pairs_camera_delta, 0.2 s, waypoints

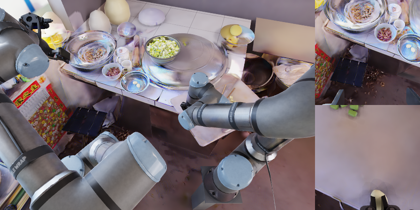R 184 65 1055, 1 57 82, 82 47 -34, 11. L -399 -172 741, 1 11 99, 100 -2 -1, 88. Camera 940, -1 -57 -82

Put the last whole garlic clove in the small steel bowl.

R: position x=+0 y=-13 z=-18 rotation rx=-0.1 ry=+0.0 rz=+0.0 grip=-11
